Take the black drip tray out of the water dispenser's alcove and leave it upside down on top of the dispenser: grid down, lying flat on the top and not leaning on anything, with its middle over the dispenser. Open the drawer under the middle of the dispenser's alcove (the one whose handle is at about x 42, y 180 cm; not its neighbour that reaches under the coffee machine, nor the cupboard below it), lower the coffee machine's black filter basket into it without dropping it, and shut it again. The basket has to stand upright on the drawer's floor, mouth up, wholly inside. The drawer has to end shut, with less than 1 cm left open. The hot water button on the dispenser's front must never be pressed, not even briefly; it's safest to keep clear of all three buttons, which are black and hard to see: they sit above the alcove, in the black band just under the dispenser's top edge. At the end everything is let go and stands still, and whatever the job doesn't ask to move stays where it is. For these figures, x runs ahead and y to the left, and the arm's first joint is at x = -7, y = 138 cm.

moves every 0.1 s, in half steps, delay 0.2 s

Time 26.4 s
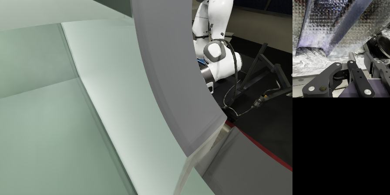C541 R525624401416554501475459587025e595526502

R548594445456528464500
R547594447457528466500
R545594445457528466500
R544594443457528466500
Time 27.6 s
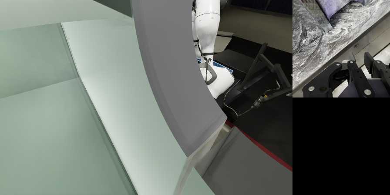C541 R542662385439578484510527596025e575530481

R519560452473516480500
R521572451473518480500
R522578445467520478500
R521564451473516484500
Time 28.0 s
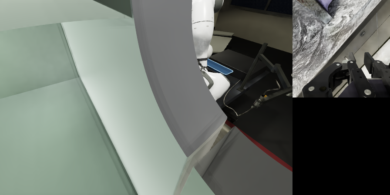C541 R544672381444580478523540589025e568534475

R523576450473518480500
R524582444470520479500
R520568449475516483500
R520578449472518482500
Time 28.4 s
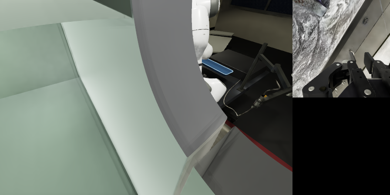C541 R546680376448580471534551579025e562539469

R522586445468520480500
R518572453475516483500
R518576453475516483500
R513574454476516485500
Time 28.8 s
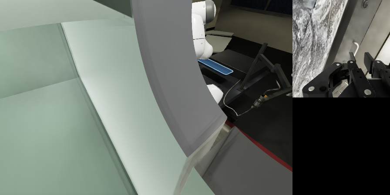C541 R548689371451579464546559567025e557545462

R513570454475518487500
R508556464483512492500
R508552469487510494500
R507544470488510496500
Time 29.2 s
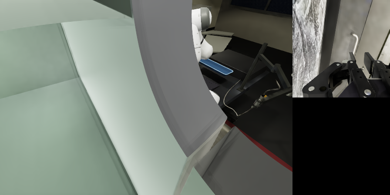C541 R550697367455579458555562556025e553552457

R505540471488510496500
R504536473489508498500
R505534475489506498500
R505532478492506498500
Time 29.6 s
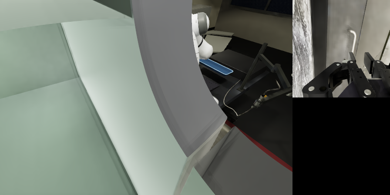C541 R551703364456577455562563547025e550557453

R506532480492504498500e506528472
R506532480493504500500
R505528482494504502500
R503522486
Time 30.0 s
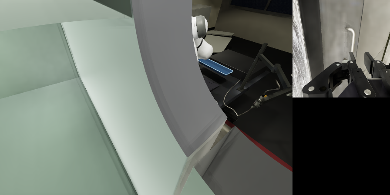C541 R552706362456576453565563542025e549560452

R500518488
R498514489
R496512490
R497512492
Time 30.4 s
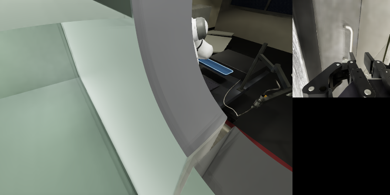C541 R553707361456576452566563539025e549562450

R498512494
R501510494
R501506497
hold
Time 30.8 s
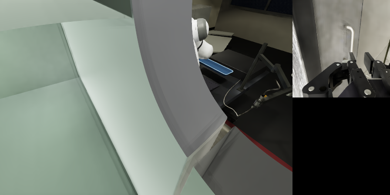C541 R552708360455575452565565540025e550562449

hold
R497498502
hold
hold
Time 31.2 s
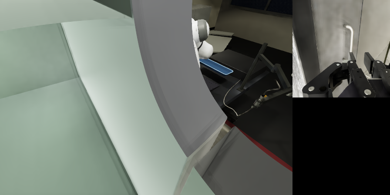C541 R552709360455575452565565540025e550563448

hold
hold
hold
hold
hold
hold
hold
hold
R504498502
R504498502
R504498502
R504498502
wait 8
R492510491
R484522482
R470544467
R458564453
R459578448
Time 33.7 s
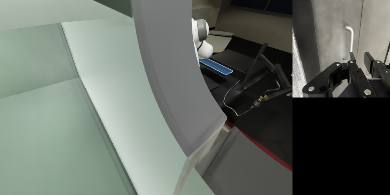C541 R551709360455575451565565540025e549564448

R464584447
R473580453
R480570458
R488554467
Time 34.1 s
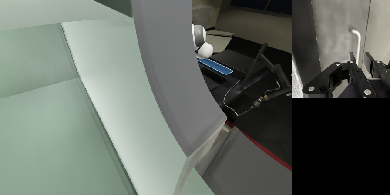C541 R546714356454574451565566538025e547569446

R494540475
R497530481503496501475
R498526485503496501475
R499524487503496501478
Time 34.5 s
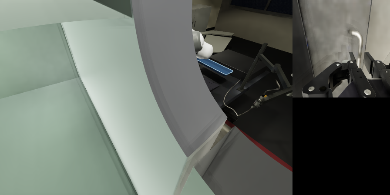C541 R544720353454575451566565538025e545575444

R498524489503496501488
R491518487
R491520489
R489520490
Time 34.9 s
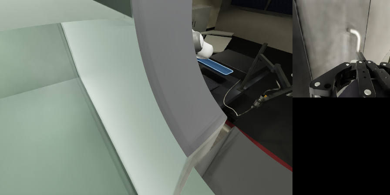C541 R545720352456575451566564539000e545576444

R488520493
R488520493
R488520493
R488520493
R488520493
R513520509
R536518522
R561518539
R579514554
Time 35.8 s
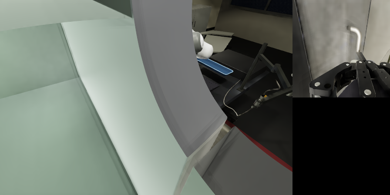C541 R546721352456575451565564540000e546576443

R589502562
R568492551
R565484553497504502500
R565480558497506502500
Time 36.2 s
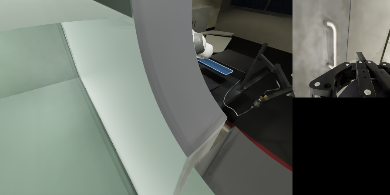C541 R556725356457576452565563542000e548577441

R573476565497506502500
R557474556498506504500
R559472559498506504500
R561470563498508504500
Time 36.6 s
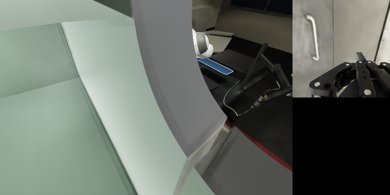C541 R567726362458577451565563543000e551577440

R570470572498508504500
R554470563498508504500
R555470564499508506500
R558470565499508506500
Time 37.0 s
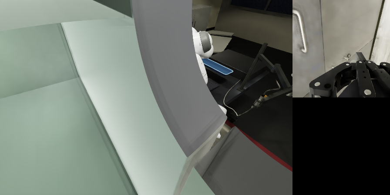C541 R575726367458577451565563543000e554576439

R566472569498508504500
R550472560496508505500
R552472562496508505500
R555472564499508506500
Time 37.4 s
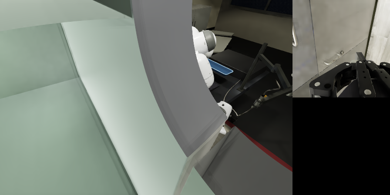C541 R587726374458577451565563543000e559575437

R540474555499508506500
R535474551498506504500
R531476549498506504500
R517478541498508504500
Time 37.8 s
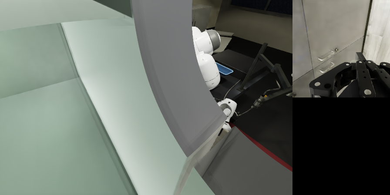C541 R596725379458576451565563543000e564574436

R505478535498508504500
R492478524498508504522
R481480519499508506522
R488468526499508506519
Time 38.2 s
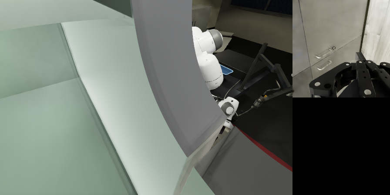C541 R600725382458576451565563543001e566574435

R495456534498508504510
R505426544501508502500
R508396554503508501500
R498362553508508497500
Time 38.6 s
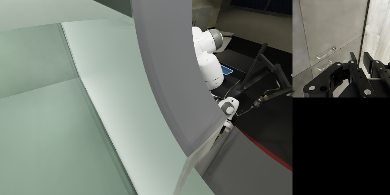C541 R601724382458576451565563542022e566573436

R485340550512506497500
R473370543511502498500e509364599
R459366543512504497500e513360617
R456366550514506496500
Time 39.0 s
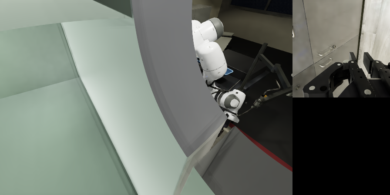C541 R605710385460580455569558542022e566562443

R446356546515516490535
R432346541513524487535
R413360534507532486532
R400378533504538488523
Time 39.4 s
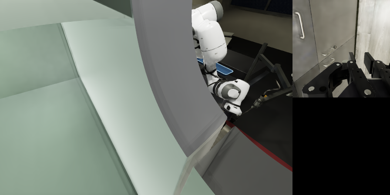C541 R602693386465586463576549542030e566546457

R396404534502542489514
R399424531501546490500
R402436529501546490500
R407444526500548488500
